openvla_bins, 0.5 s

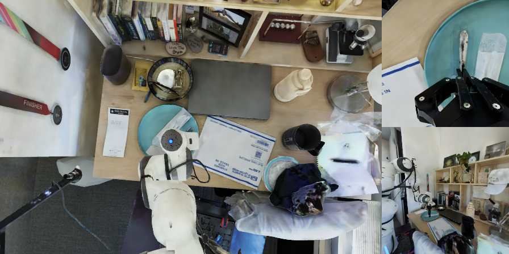R -58 71 1249, 0 9 100, -74 -67 6, 8. Camera 1285, 0 -9 -100

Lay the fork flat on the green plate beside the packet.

128 128 130 128 128 128 0
